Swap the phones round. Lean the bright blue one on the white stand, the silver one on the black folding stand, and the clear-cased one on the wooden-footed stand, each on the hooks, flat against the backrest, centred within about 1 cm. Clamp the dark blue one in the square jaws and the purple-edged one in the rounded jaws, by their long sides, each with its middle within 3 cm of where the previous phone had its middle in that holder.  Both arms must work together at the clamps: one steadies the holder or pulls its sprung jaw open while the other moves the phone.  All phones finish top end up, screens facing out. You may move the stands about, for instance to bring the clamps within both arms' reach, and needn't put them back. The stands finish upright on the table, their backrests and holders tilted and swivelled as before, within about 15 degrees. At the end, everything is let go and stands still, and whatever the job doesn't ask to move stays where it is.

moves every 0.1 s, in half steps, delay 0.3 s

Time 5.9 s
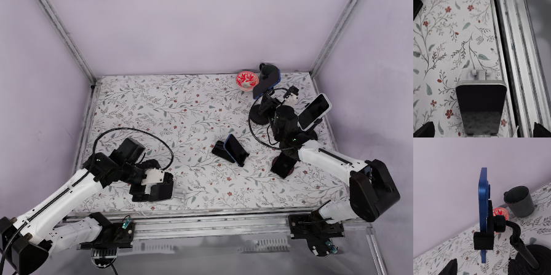C562 R561680397494520598583555494047 L462702311556583495491500400094

R503500514 L513526509504494500500
R505500512 L514524507504494500500
R507502517 L512530503
R505502516 L510530503
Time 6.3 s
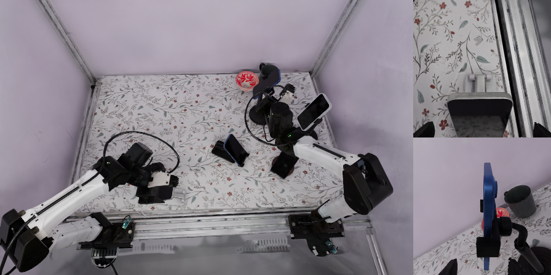C562 R560681400495521598583555492047 L465707310555583495491500400094

R503500514 L508526505
R501498512 L508526505
R499498512 L508526503
R499498508 L504522500
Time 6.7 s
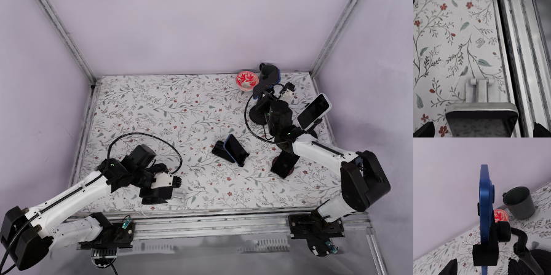C562 R560682403497521598583554491047 L468710311556583496491501400094

R498496506 L500518502
R498496502 L498514502
R498494502 L496514500
R498496502 L496514500
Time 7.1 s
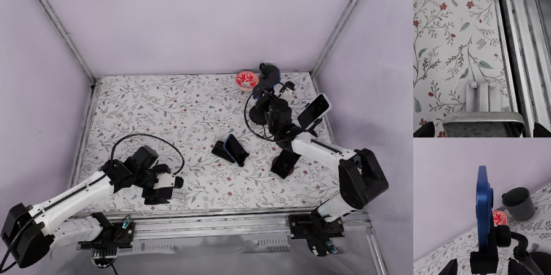C562 R561682404498521598583554490047 L469711311556583496492501400094

R498494502 L494514500
R498496502 L496510500
R498494502 L498506500
R498494502
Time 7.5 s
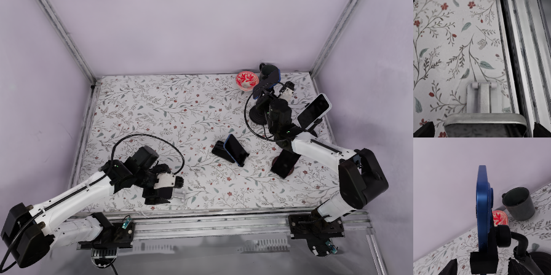C562 R561682404497522598583554490047 L469712311556583497492502400094

R500496500
hold
hold
hold
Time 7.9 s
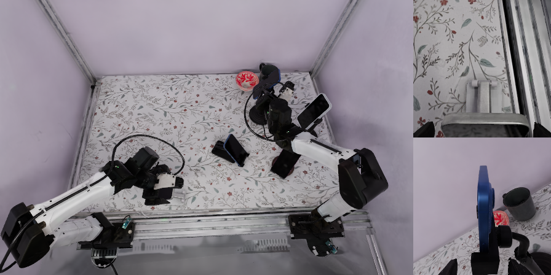C562 R560682404497521598583555491047 L469713311555583498493501400094

hold
hold
R500502498500500498460 L500500500500500500460
R500502498500500498460 L500500500500500500460
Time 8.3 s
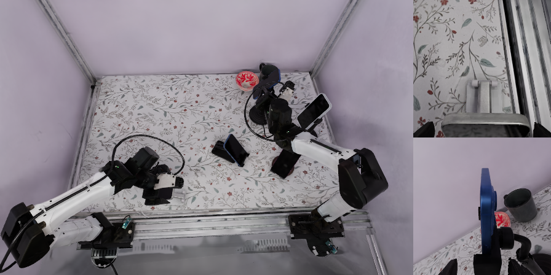C562 R560682404497520598583555491047 L469713311555583498494502400094

R500502498500500498467 L500500500500500500460
R500500498500500500477 L500500500500500500460
R500500498500500500477 L500500500500500500460
R500500498500500500477 L500500500500500500460
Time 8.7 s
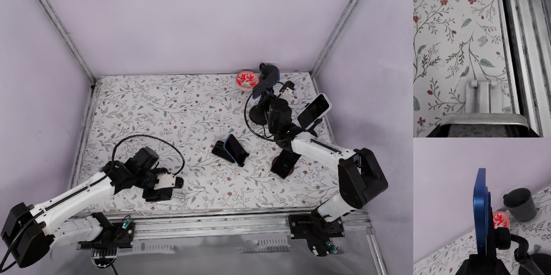C562 R560682404497520598583555491023 L469713311555583498494501400070

L500494500498500496490
L500488502498500494490
L502472502499500486490
L506458498497500480490
L506438498498500478490
L508424497496500478490
L506422500491494483490
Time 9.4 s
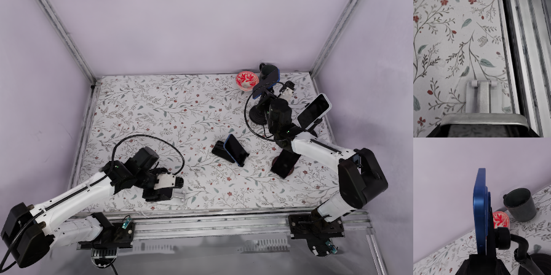C562 R560682404497520598583555491024 L469713311556583498494501400070

L508418507487486489490
L507426515482474495490
L507438517476466498490
L505452520470458504490
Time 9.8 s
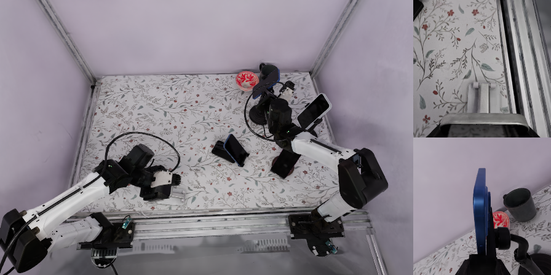C562 R560682404497520598583555491024 L468707312560580498497500400070

L502464524467452508490
L502468528469450510490
L504468528471448510490
L506466528471448512490
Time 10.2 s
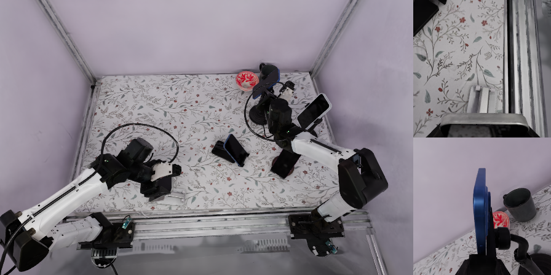C562 R560682404497520598583555491024 L469700313560580499508493401070

L508468531473446512490
L510470529473446512490
L510474527473446512490
L512478525473446514490
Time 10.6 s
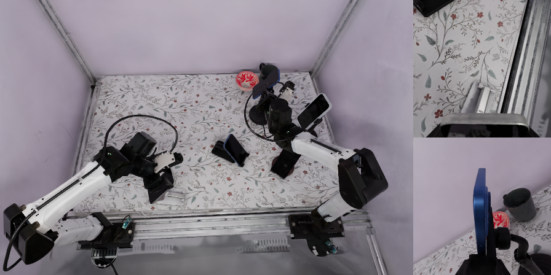C562 R560682404497520598583555491024 L470697318554584501535479409070

L512480525473446514490
L516484525473446514490
L516486523475446514490
L518488523475446514490
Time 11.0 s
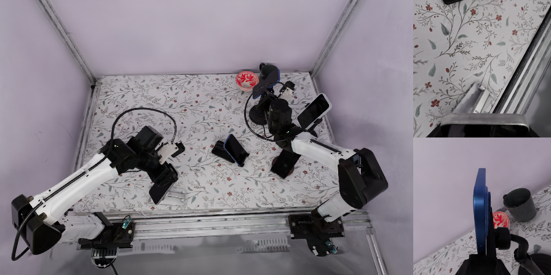C562 R560682404497520598583555491024 L472696322547588503557472423070

L519492521477444514490
L521496522477444514490
L523500520477444514490
L525504520479444515490
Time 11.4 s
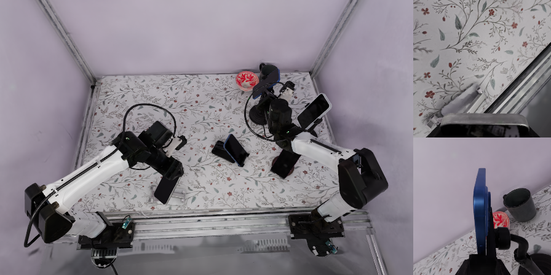C562 R560682404497520598583555491024 L475696325541591502574469440070

L525508520479442515490
L525512518481442515490
L525512518481442515490
L525516516481442515490
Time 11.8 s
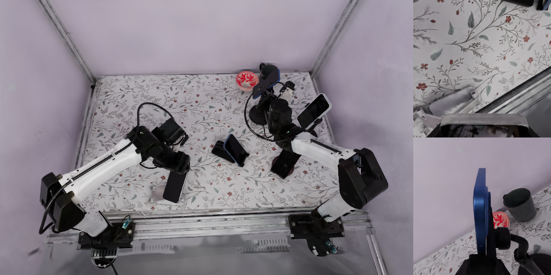C562 R561682404497520598583555491024 L480699328532595501589470467070

L527518516483442515490
L527522514483440513490
L527524514483440513490
L527526514483440513490
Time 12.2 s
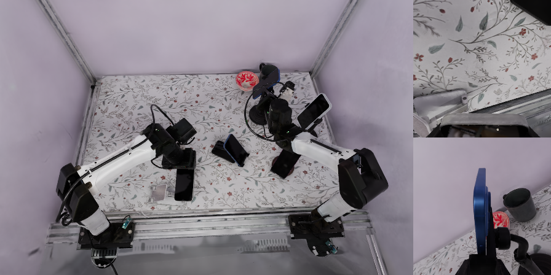C562 R561682404497520598583555491024 L484704330524597499597476493070

L527526514485440511490
L527528512485440511490
L527530510485440511490
L531530512485440509490
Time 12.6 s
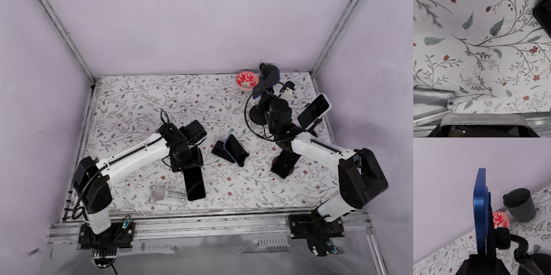C562 R561682404497520598583555491024 L489710332518598496596483521070

L531532512487440509490
L529534510487442509490
L531534508487444507490
L529532510492452505490
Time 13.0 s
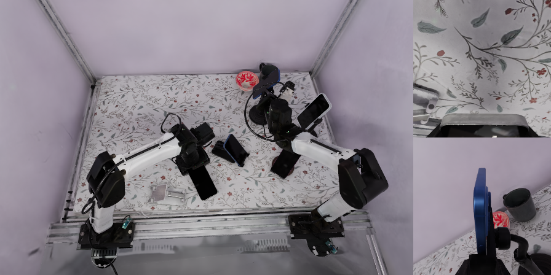C562 R561682404497520598583555491024 L493718334513599492588492547070

L526532508494458504490
L520516507496472502490
L518514507498482500490
L512514505498488498490
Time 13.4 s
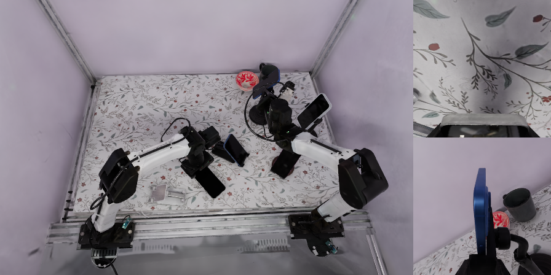C562 R561682404497520598583555491024 L496726334510599489574500567070

L512516505500492498490
L508510503
L502514498
L498518496
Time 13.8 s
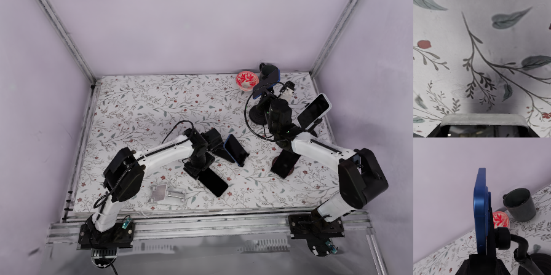C562 R561682404497520598583555491024 L497730335509599489568502574070

L496522494
L496520496
L498518496
L498516496
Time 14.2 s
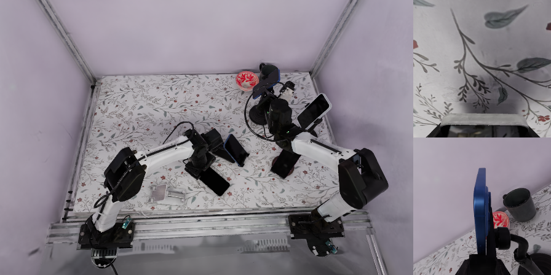C562 R561682404497520598583555491024 L499732336511599491566500575070

L498512496
L496508496
L496504496
L496502494
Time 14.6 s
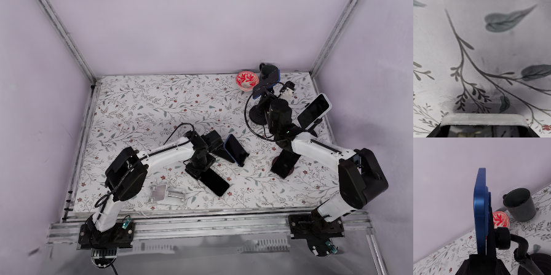C562 R561682404497520598583555491024 L499734336511599490566500575070

L496502494
L496502494
L496502496
L498500496
L498498498
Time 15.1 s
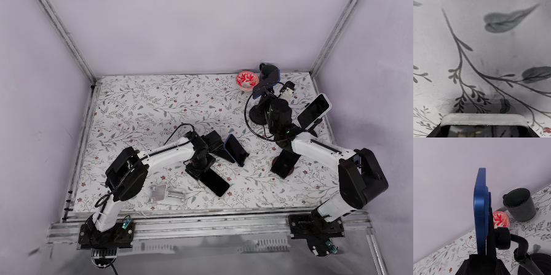C562 R561682404497520598583555491024 L499735336512599491566499575070

L498498498
L498498498
hold
hold
hold
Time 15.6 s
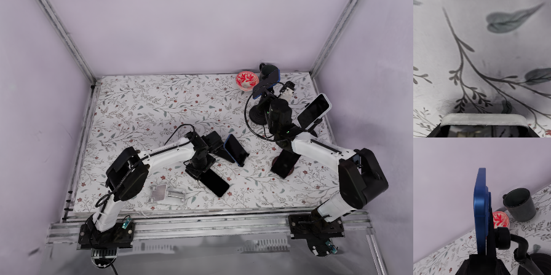C562 R561682404497520598583555491024 L499735336511599490566500575070

hold
hold
hold
L502498500500500498525
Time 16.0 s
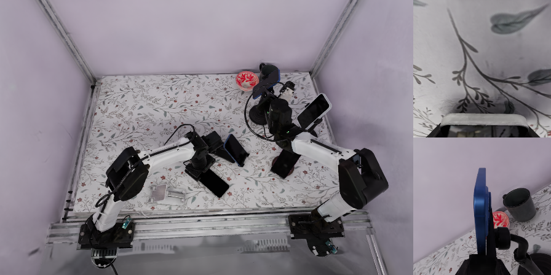C562 R561682404497520598583555491024 L498735335510599490566501575070

L502498500500500498525
L502498500500500498524
hold
L500498504
L500498504
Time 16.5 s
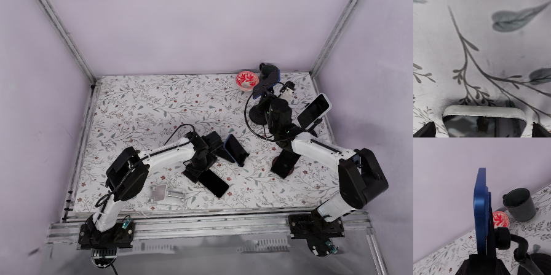C562 R561682404497520598583555491024 L499735335511599489566501575093

L500498504
L500492504
L498486504
L496468506
L491450509
R500486502504500500490 L483430519506508500500
R502472504506502502490 L476414526512514499500
R502444504512502507490 L457406537520524497500
R500414506517502509490 L443404546528530498500
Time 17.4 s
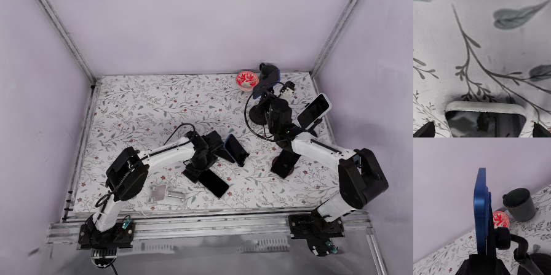C562 R561682404497520598583555491024 L499734335510599488566502575094

R488380499523498512490 L432404553534538500500
R476348492529494516490 L426412555538542503500
R478352492531496516490 L439446538528534508500
R484356497535498519490 L454474523517524509500
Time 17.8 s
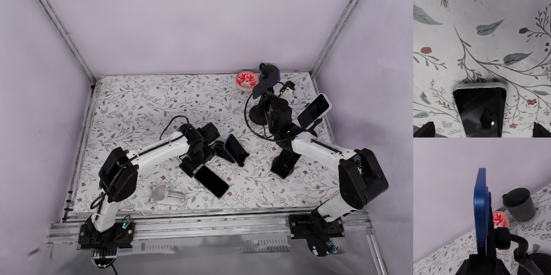C562 R561682404498521598583555490024 L497724338513599492571496570094

R459336487538490523490 L454474525519526509500
R465338491540492523490 L460482521515522509500
R468338494540494523490 L465482520516516507500
R482340499542496525490 L475482516512510505500
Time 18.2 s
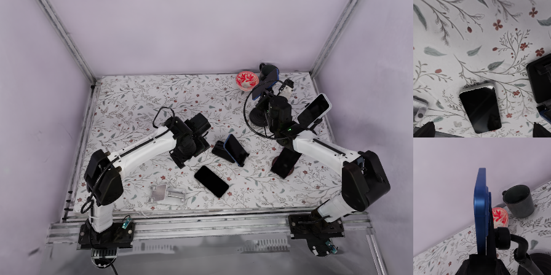C562 R559681403496525597585552489024 L490713344515599504580485558094

R494348502542500525490 L479488511510506505500
R500354504540502523490 L481492509506504504500
R500356504540502523490 L481492509506502504500
R472338492540494525490 L466470522516514505500
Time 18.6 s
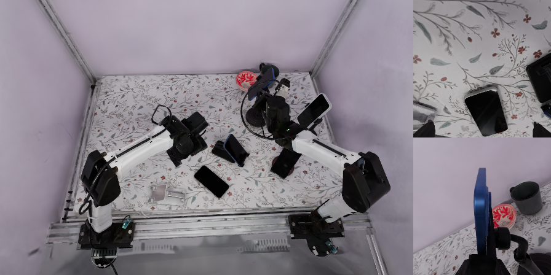C562 R555679402492526596585552493024 L487711345514599507584485552094

R472358492536494523490 L469470520516512503500
R447386480529488518490 L464460524520518501500
R430428473519482511490 L464456526522522502500
R422458472514480507490 L464460526522526504500
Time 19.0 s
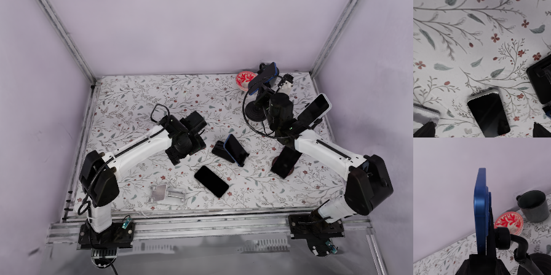C562 R555671402491520597583555496024 L486711346512599509586485549094

R414468470510476507490 L464456532524528504500
R410470470510476507490 L466452534526530504500
R412468472510476507490 L470454534526528502500
R406470471512474507490 L470452534528530502500
